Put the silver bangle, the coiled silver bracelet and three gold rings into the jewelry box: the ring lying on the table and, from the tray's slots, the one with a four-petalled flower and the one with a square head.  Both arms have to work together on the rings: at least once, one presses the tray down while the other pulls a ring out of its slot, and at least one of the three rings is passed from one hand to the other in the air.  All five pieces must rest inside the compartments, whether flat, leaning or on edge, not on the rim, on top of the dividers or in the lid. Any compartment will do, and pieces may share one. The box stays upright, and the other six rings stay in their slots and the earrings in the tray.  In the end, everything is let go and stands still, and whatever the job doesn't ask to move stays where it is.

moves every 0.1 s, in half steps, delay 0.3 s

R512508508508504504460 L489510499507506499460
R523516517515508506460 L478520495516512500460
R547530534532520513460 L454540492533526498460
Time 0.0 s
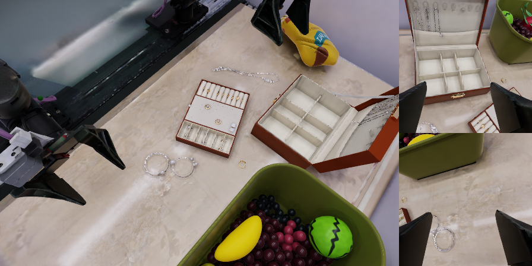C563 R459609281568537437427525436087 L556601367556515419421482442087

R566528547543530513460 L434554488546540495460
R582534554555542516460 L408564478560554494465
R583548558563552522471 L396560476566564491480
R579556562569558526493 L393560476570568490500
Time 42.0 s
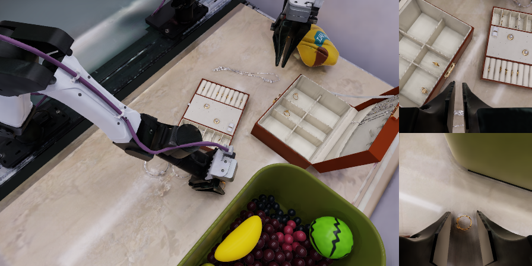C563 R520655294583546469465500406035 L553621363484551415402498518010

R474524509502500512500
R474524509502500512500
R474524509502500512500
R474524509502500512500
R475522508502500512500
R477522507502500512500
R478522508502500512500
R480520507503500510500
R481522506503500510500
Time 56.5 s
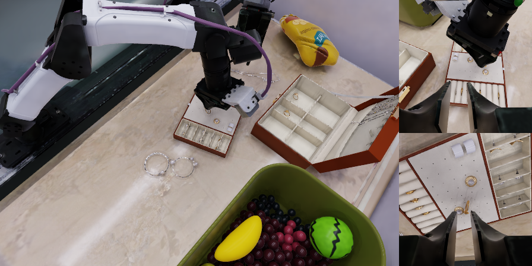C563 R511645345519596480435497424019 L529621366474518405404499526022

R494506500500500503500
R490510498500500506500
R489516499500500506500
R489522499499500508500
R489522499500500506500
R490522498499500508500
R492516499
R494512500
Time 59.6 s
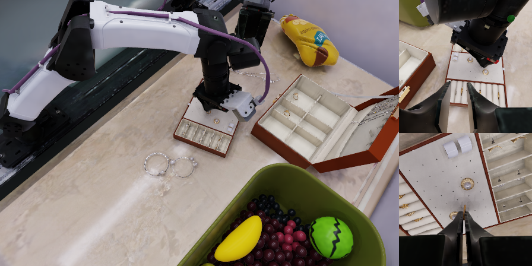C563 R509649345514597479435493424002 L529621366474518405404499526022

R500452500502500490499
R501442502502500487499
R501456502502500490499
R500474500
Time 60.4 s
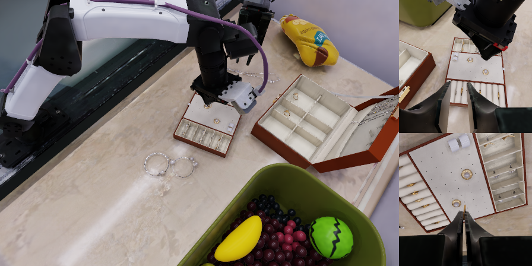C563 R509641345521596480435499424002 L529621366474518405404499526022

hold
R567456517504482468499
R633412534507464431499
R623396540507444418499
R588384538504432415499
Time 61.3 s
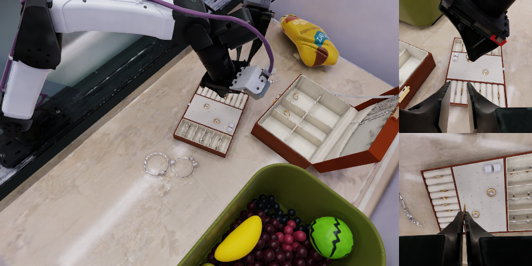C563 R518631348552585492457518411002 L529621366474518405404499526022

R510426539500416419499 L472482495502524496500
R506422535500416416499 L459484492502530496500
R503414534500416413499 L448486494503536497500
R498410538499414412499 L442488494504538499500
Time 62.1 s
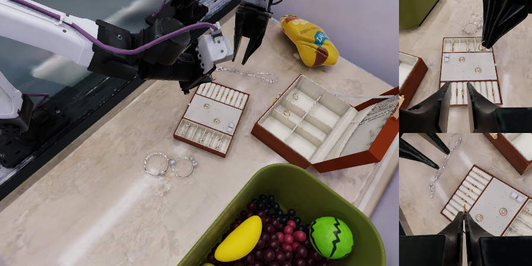C563 R509620353579543543537523410002 L524619364460525412409501541022

R475458516500426426499 L447490493500524506500
R477496507500436445499 L453488490498522504500
R496536493499460472499 L459488485498518504500
R513556481499480490499 L468488480495512504500
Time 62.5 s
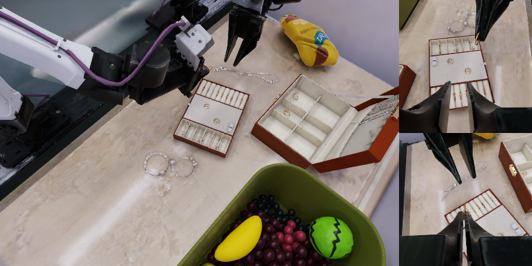C563 R506612354571515569569506428002 L519620363451528418414499551022

R518548503499486496499 L472492479495508504500
R518540527499484496499 L476494478495506504500
R513522531498486494499 L478498487498504504500
R514504525498488491499 L481502493500504506500
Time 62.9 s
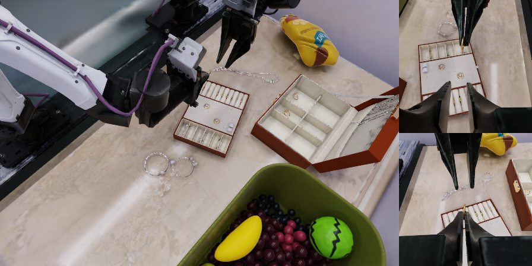C563 R506619351563510577577503436002 L515619361446528420417500556022

R511494519498490488499 L484502500
R512492511498490488499 L486504502
R512492511498492488499 L484504503
R512494511497492490499 L484504503
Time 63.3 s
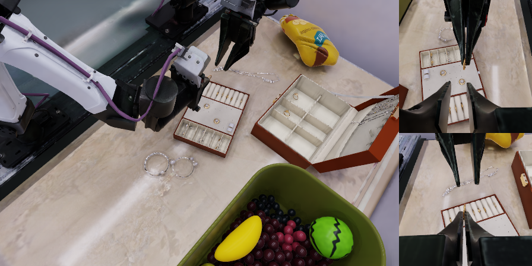C563 R507622353561511578578504438002 L514618359446527420417501556022

R508498509498492491499 L484504503
R504502507498494494499 L488500502
R500504506 L493498501
L497494500
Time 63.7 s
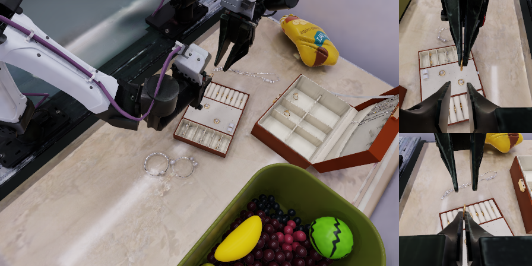C563 R508621354560509579580501439002 L513619359445527421418499557022

L497494500
L497494500
L497496500
L497496500
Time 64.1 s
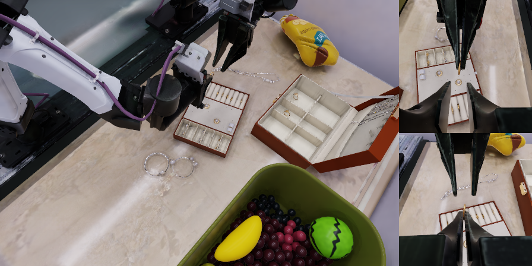C563 R508621355559509581581499441002 L513619359445527421418498557022

L498496501
L498496501
hold
hold
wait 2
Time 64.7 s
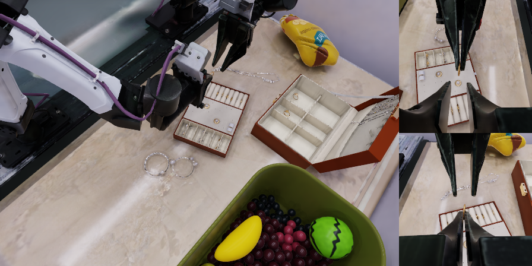C563 R508621355559509581581499441002 L512619359444526421418498557022

hold
L496504493
L491508487
L487510482
L488510479
L493508477
L498508476502494496500
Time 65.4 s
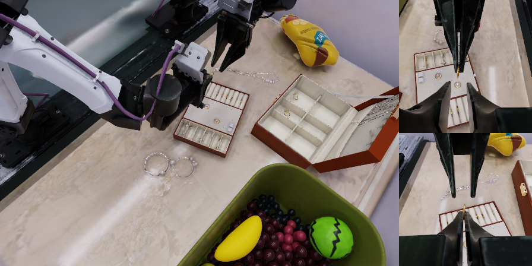C563 R508621355559509581581499441002 L510619358443525422419498559022

L504508480502494496500
L510510487503492495500
L515510490503492495500
L515512493505492496500
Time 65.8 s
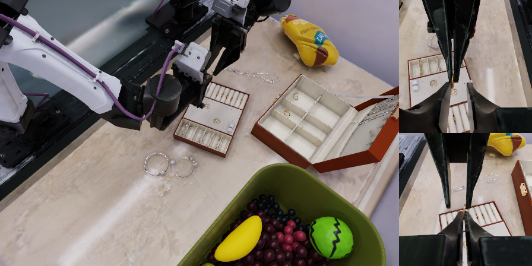C563 R508621355559509581581499441002 L507620356441524423420498560022

L513512494505492496500
L513512494505492496500
L512512495505494496500
L509510498503496497500
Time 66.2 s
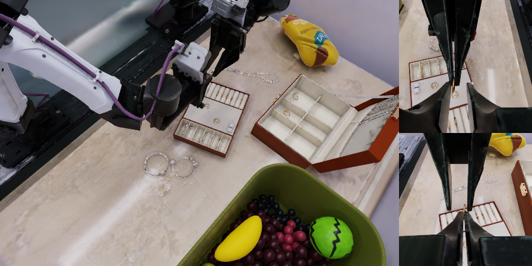C563 R508621355559509581581499441002 L508619355442524422420499560022

L504506499
L502504499
hold
hold
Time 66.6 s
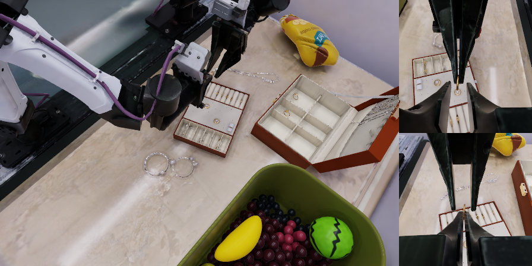C563 R508621355559509581581499441002 L509620355444526421418499558022

hold
L500502500501500502478
L500502500501500502478
L500500500500500500487
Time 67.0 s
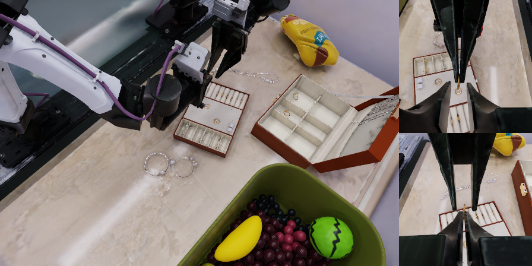C563 R508621355559509581581499441002 L509621355445526421418499557022

hold
hold
hold
hold
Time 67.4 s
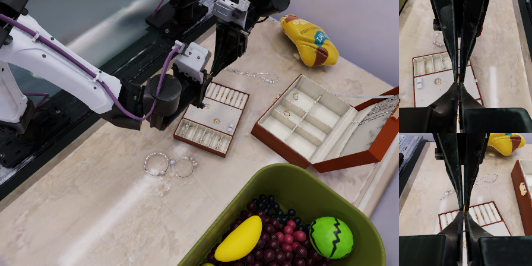C563 R508621355559509580581499441002 L509621355444526421418499557002

hold
hold
hold
R500500500501500502516
R500500500501500502516
R500500500501500502514
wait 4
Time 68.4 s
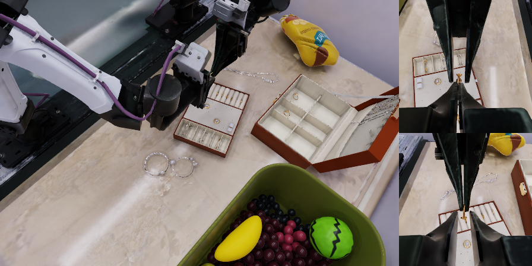C563 R508621355559509580581499441016 L509621355444526421418499557002

R489498483
R476496465
R459496448500508503500 L509492513
R441494437500516506500 L519486529
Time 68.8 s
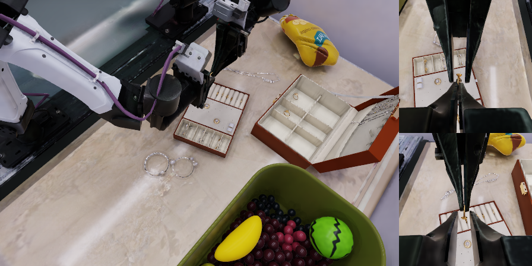C563 R508621355559509580581500441016 L509621355444526421418499557002

R414494423499538511500 L531472521499496496499
R398494414499556517500 L541452508494492490499
R385500398499574524500 L553450482507474489499
R386504384501586528500 L564464467522454492499
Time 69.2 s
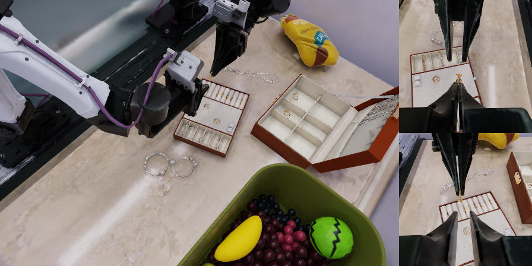C563 R501620346565510576576502435016 L511622358446528421417496556002

R388514377502592533500 L586482453539436496499
R384530373505596540500 L603490442546424498499
R380544371508596546500 L613496435548418498499
R374554371509598550500 L619510439554414502499
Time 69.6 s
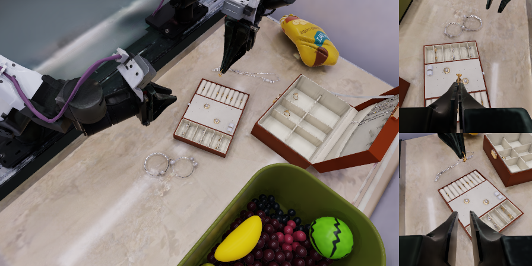C563 R482614332586515548548505412016 L518620355458537417410495543002

R367566371511598553500 L618522447558410506499
R360574375515598555500 L617524453559410505499
R357570375515598555500 L617522459558408503499
R356556376514598551500 L612522465559410502499
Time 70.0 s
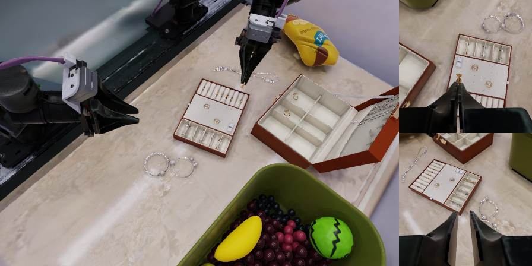C563 R466610314597524505503508400016 L532620344487557419401489508002

R362538384512592545500 L601528474558412503499
R364524390508588540500 L591534483558416503499
R387518413507572533500 L564562504552440506499
R411512432505558527500 L540584516546460508499
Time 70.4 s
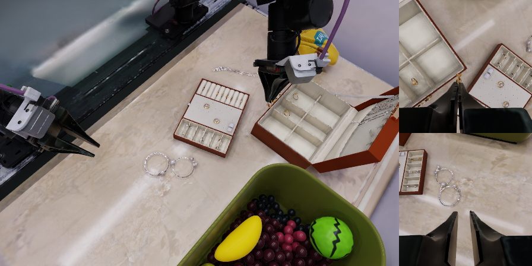C563 R446616296582543463455509411016 L548624334514577437406491468002

R440510454504538520500 L516592531537478510499
R457508465502528514500 L509580523528486508499
R475504477501516510500 L510564512520492504499
R484498482498512507500 L514552504513494502499
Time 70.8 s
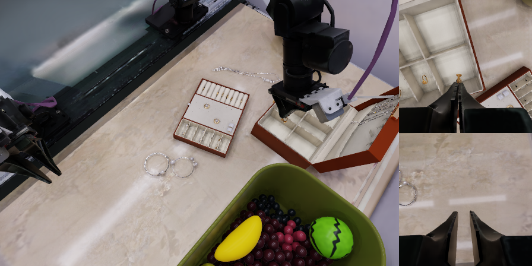C563 R431618285560554441428504431016 L555637332521590461416497446002

R494496487498506504500 L514546498511496501499
R497494487 L516542497510496499499
R498494488 L517522496506496498499
R500494487 L516504497502496496499
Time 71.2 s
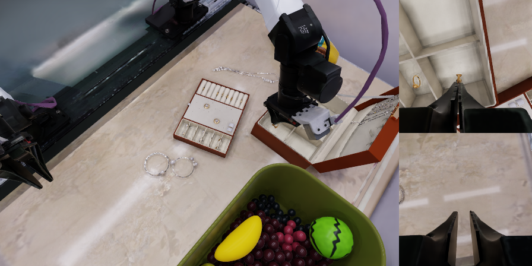C563 R428619284555557438424502435016 L554649334517594471417498445002

R499494490 L516488497500496494499
R498496491 L516486497500496494499
R499494493 L516486497500496494499
R500494494 L516486497500496494499
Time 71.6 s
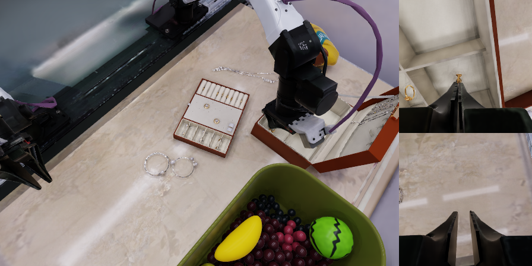C563 R428619283554558438424502435016 L554654334515595473417498444002

R502494496 L512490498
R503496497 L507496502
L504502505
L501504504
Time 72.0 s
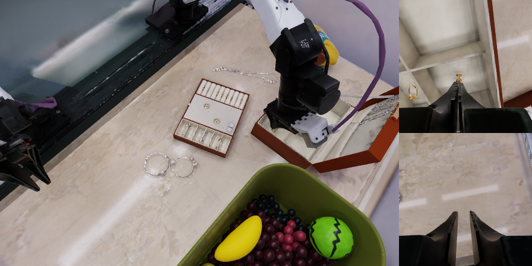C563 R428618282553557437423501436016 L556652333518594473417499444002

hold
hold
hold
hold
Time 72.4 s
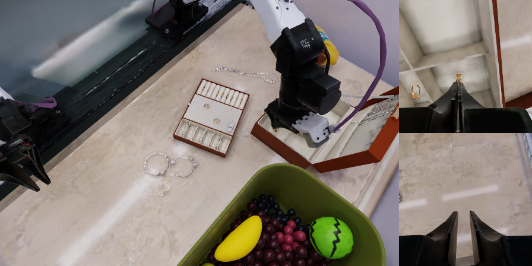C563 R428618282553557437423501436016 L556652334518595474418500443002

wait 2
L499490498497500500514
L499480498496500498509
L499452498490500495507
L500426500485500492500
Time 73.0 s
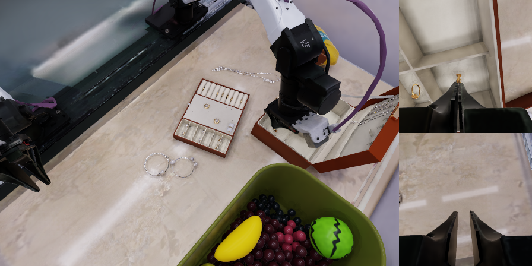C563 R428618282553557437423501436016 L556652334518595474418500443002

L479398494481504490500
L458374488477508488500
L414374470481514490500
L373392458488522495500
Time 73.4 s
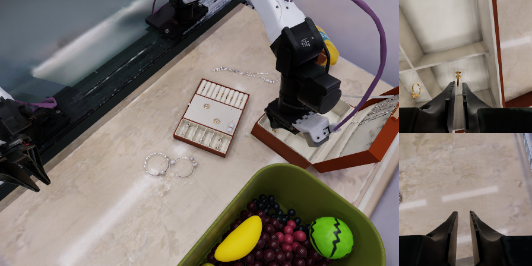C563 R428618282553557437423501436016 L556649334519594473418500443010

L341420454496528498500
L330436458500530503500
L339440458498526501500
L347438459494524500500
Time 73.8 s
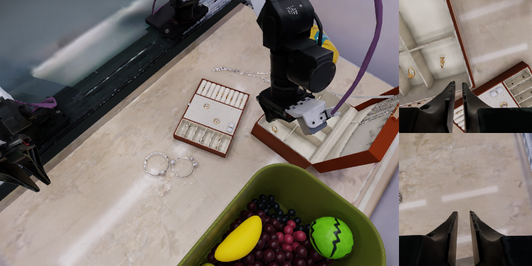C563 R428618282553557437423501436016 L541635328520591464413500451010

L350456456494522500500
L347478459497522500500
L347508459499522498500
L352538458502522499500
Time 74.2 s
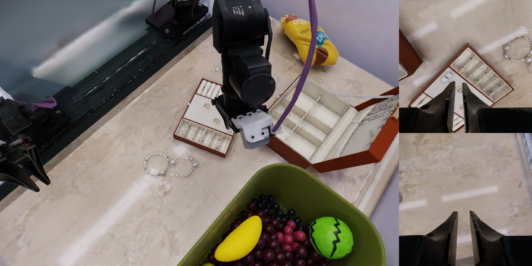C563 R428618282553557437423501436016 L516630320513592462406499466010

L356566460504522499500
L359570452503522500500
L372562448497520500500
L384550446493520501500
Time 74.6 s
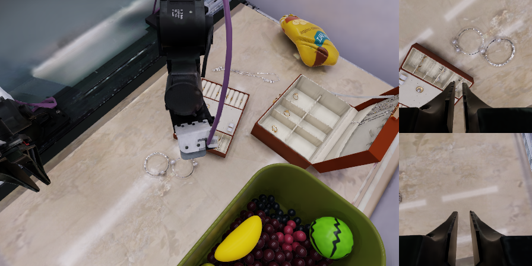C563 R428618282553557437423501436016 L491633314507592462402499480010

L420544461496512501500
L450540469497506500500
L479524478
L493510485
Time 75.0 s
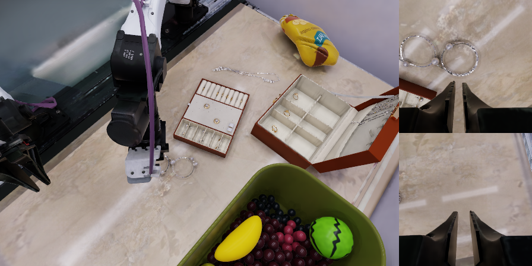C563 R428618282553557437423501436016 L471644309502593464400499492010

L500496487
L502488487494498500500
L502490490
L502494493
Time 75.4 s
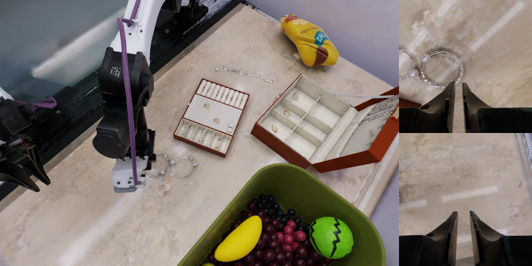C563 R428618282553557437423501436016 L468649307502594465400499493010

L500498494
L500498494
L500498494
hold
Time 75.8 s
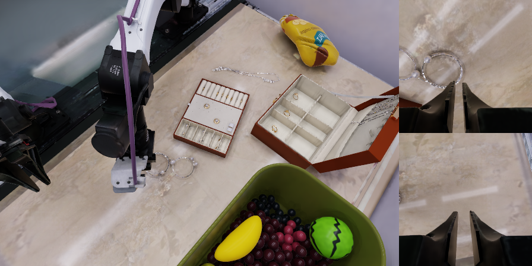C563 R428618282553557437423501436016 L468648306502593463400499492010

hold
L498504501
hold
hold
